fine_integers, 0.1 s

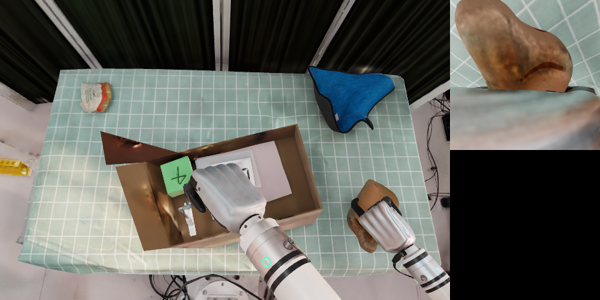R 365 -394 86, 33 -23 -91, 58 82 0, 89, tips -23 75 140, -30 152 143, -35 81 90, -47 85 70, -64 83 60. L 357 28 333, 0 -1 -100, 96 27 0, 1, tips 27 99 107, 51 106 129, 46 80 79, 61 79 68, 78 78 56. Camera 301 20 844, 28 -1 -96, 3 -100 2
36526,-39386,8596,8269,26077,-1723,8890,-2261,7505,13992,-2951,15157,14345,-3456,8115,9026,-4716,8538,6957,-6395,8252,5979,35684,2849,33338,18915,24937,-156,136,2662,9903,10708,5105,10640,12889,4594,8002,7922,6090,7906,6784,7799,7836,5632

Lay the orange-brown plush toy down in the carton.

36573,-39173,9627,8089,26221,-1694,4248,-2261,7500,13995,-2952,15151,14345,-3455,8115,9026,-4715,8539,6954,-6395,8252,5979,35645,2750,32703,18841,24888,-111,0,2671,9898,10728,5098,10613,12872,4594,8002,7922,6088,7907,6780,7800,7836,5634
